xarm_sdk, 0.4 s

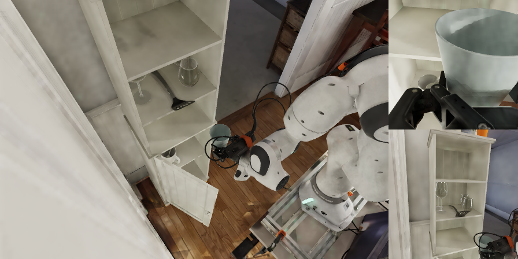R 421 181 456, 91 -1 -41, -1 -100 1, 73. Camera 79 605 1396, 41 -34 -85, -63 -77 0
arm.set_servo_cartesian([421.5, 180.6, 456.4, 178.5, -65.9, 0.9])
arm.set_gripper_position(702)

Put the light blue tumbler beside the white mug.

arm.set_servo_cartesian([436.6, 181.6, 383.1, 179.5, -65.8, 1.5])
arm.set_gripper_position(319)
